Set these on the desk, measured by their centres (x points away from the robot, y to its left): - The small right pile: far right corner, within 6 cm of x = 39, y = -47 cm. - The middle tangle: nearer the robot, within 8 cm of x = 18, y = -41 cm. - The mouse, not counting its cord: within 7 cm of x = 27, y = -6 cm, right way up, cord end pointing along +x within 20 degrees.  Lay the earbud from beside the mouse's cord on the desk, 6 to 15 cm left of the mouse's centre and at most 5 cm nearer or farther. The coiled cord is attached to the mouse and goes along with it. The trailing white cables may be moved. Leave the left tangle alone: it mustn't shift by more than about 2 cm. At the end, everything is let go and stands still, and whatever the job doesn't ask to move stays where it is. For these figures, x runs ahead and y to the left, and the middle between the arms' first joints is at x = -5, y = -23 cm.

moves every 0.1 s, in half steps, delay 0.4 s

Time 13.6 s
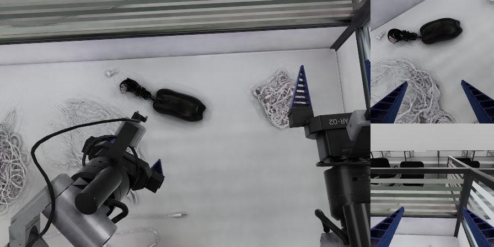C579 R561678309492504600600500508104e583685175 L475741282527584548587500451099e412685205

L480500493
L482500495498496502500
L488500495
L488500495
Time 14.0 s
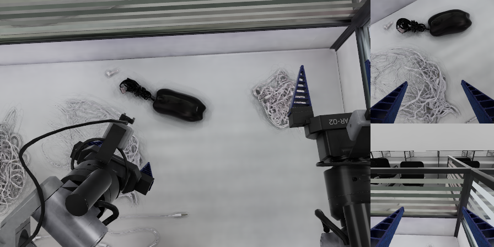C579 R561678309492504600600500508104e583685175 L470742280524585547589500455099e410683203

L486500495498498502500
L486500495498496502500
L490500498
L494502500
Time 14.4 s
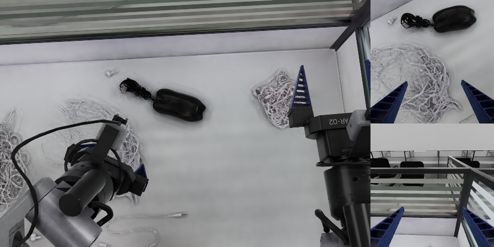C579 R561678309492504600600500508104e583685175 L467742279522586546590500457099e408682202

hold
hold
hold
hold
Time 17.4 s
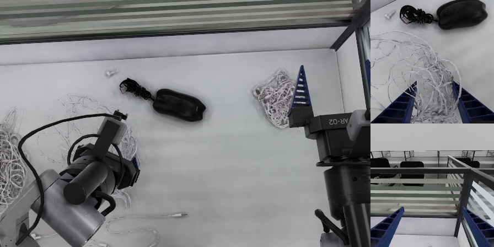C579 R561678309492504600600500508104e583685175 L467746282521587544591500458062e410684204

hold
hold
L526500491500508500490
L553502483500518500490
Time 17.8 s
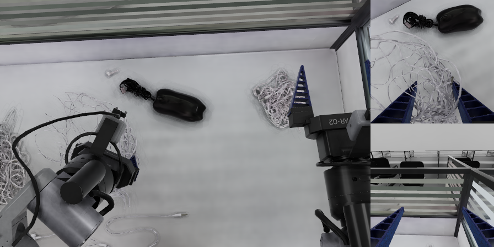C579 R561678309492504600600500508104e583685175 L467744282521587545591500458062e411684204

L569502477500524498490
L567502477502524500490
L569500477502526500490
L569500477500526500490
L567502479500524500490
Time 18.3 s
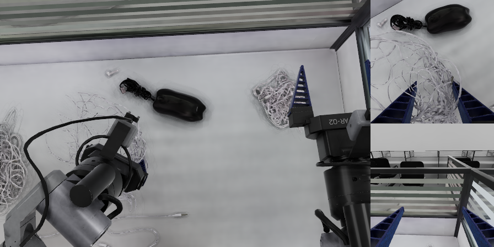C579 R561678309492504600600500508104e583685175 L473744280524587543587500451062e412685205

L567504477498524500490
L567504477498524500490
L567502477500524500490
L567502475500524500490
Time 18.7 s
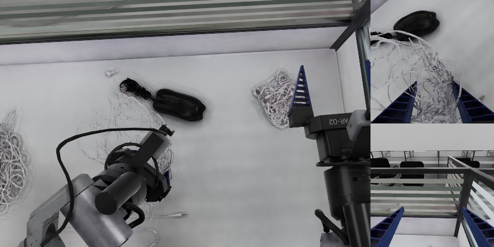C579 R561678309492504600600500508104e583685175 L487744275532587539577500436062e416687209

L565504477500524500490
L565504477500524500490
L565504477500524500490e541510518
L567502477500524500490e543510518
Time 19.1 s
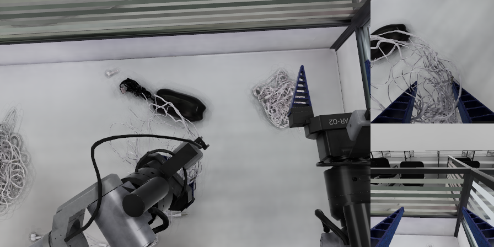C579 R561678309492504600600500508104e583685175 L501744271538587532565500424062e422689214

L565504475498524500490
L565506477500524500490
L565506479500522500490
L567506477500522500490
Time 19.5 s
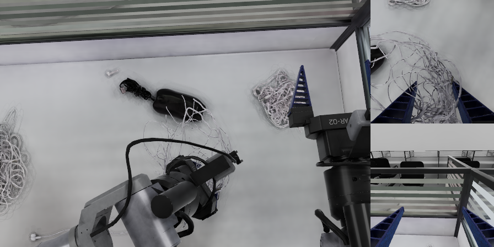C579 R561678309492504600600500508104e583685175 L515745266543586526550500414062e430691219

L565508477500522500490
L563512475500520500490
L563514477500520500490e542488538
L563516477500520500490e542484542
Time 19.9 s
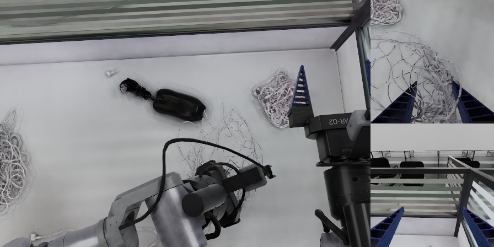C579 R561678309492504600600500508104e583685175 L528746261547587518535500406062e439692224

L561518483502518502490
L549528482500514502490
L537536486500510500490
L516532493e511488521
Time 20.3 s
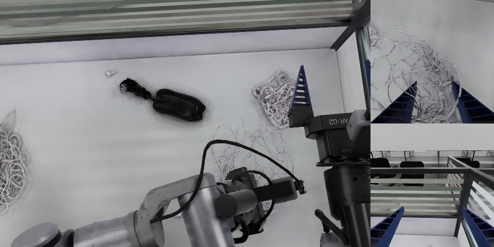C579 R561678309492504600600500508104e583685175 L542748256550586510521499402062e448691229

L504520496e501486526
L496510504502502502529
L498504500500500502529
L500500500500500500523
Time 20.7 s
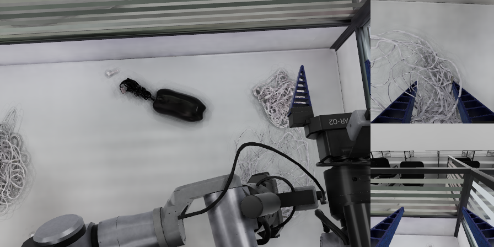C579 R561678309492504600600500508104e583685175 L551753253550586506513499401062e455689232

L500502500500500500506
hold
hold
hold
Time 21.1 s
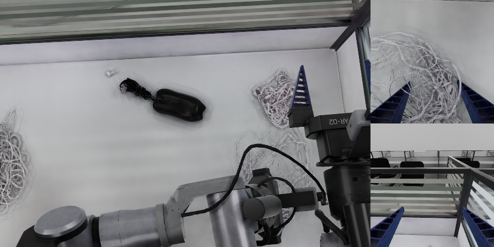C579 R561678309492504600600500508104e583685175 L551755253550586506512500401086e455688235

L482468497
L466436496
L470430501
L476440499
L486468499e483486521
L498490502e493488516
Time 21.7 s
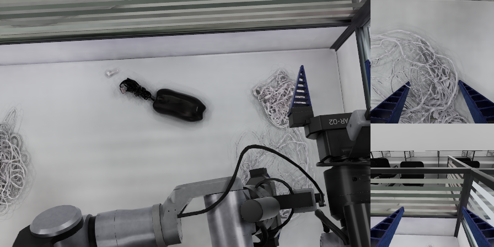C579 R561678309492504600600500508104e583685175 L548751252549587506512500401089e453687236

hold
hold
hold
L479498517498486506500
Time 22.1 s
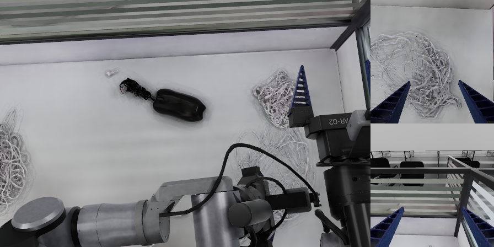C579 R561678309492504600600500508104e583685175 L544742252550586506512500401089e448686239

L458498532498470510500
L450498542498464510500
L450500538494464510500
L450498542494464510500e489492512
L450498542494464510500e489488515
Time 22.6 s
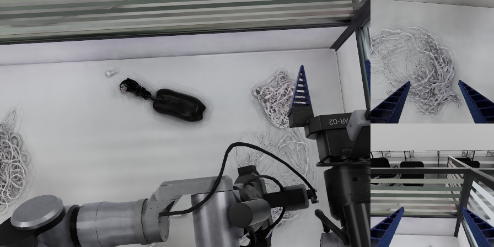C579 R561678309492504600600500508104e583685175 L542742255547588509519499402089e447685239

L452496542496464510500
L454496540494464510500
L456498538492462508496
L460500536492462506500
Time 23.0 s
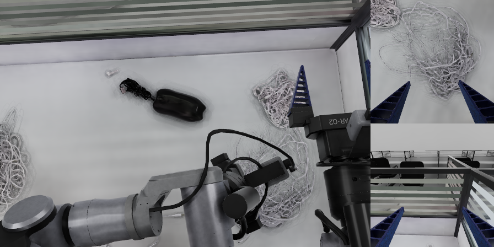C579 R561678309492504600600500508104e583685175 L531742263537592516545498411089e445685239

L464500534492464506500e493484520
L464500532492462504500e493480524
L464498536496464504500
L468500531494462504500
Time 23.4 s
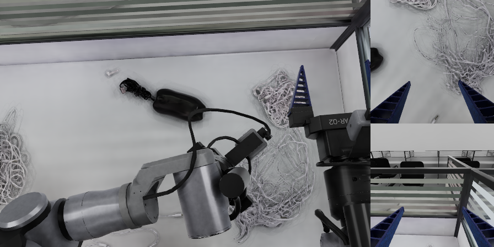C579 R561678309492504600600500508104e583685175 L521742271526595520568497426087e444684241

L474500531494462504500
L479500527494462502500e501482520
L481500525494462500500e495478526
L479500527496464502500
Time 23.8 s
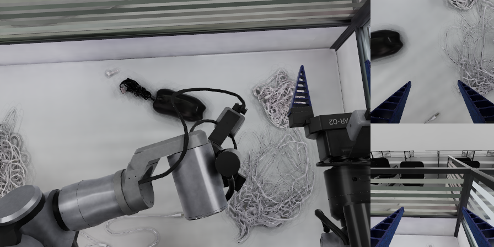C579 R561678309492504600600500508104e583685175 L514742277517596521585496448086e444681244

L485500523494462500500
L489500523496462498500
L487500523496462498500e499484518
L485502519494462498500e497478522
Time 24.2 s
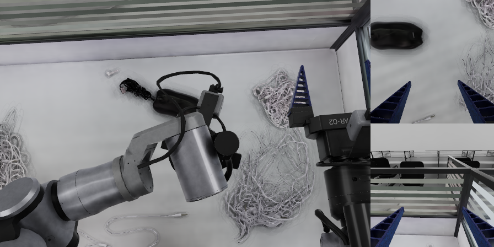C579 R561678309492504600600500508104e583685175 L510742282511597520597495475086e444679247

L483500527496464500500
L487502523496462500500
L489500523496462498500
L489500521496462496500e497482516
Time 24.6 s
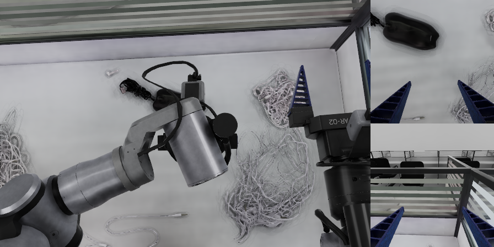C579 R561678309492504600600500508104e583685175 L508742287507598519600493504086e446678248

L485500521496462498500e493480520
L483500525498464500500
L487500523498462496500
L489500521498462496500
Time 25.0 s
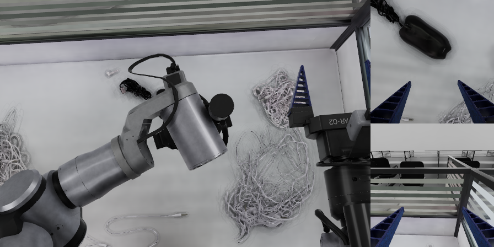C579 R561678309492504600600500508104e583685175 L505742292503598517595492532086e447676250

L487502519496462496500e497486512
L487502519496462496500e495482514
L481500527498464498500
L487502521498464496500
